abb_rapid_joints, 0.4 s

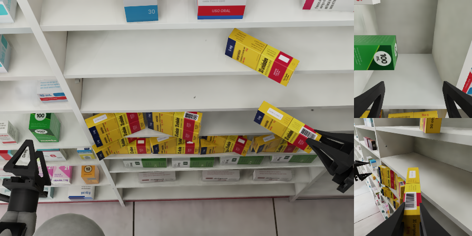R joints 27 95 -26 -122 39 -54 -14, 288 -185 73, 60 80 -5, 80 -60 0, 16. L joints 40 38 16 -92 112 20 -42, 341 369 -89, 100 -9 1, -1 1 100, 70. Camera 16 70 810, 40 -1 -92, -3 -100 0
T_ROB_R: MoveAbsJ [26.5,95.4,-26.2,-122.1,39.0,-54.4,-14.0], vmax, fine, tool0;
T_ROB_R: g_MoveTo 16.3;
T_ROB_L: MoveAbsJ [40.0,38.1,16.0,-91.8,112.2,20.1,-42.1], vmax, fine, tool0;
T_ROB_L: g_MoveTo 69.7;

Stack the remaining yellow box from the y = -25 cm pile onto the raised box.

T_ROB_R: MoveAbsJ [16.0,115.1,-33.4,-137.6,43.6,-57.9,-9.7], vmax, fine, tool0;
T_ROB_R: g_MoveTo 10.0;
T_ROB_L: g_MoveTo 69.1;
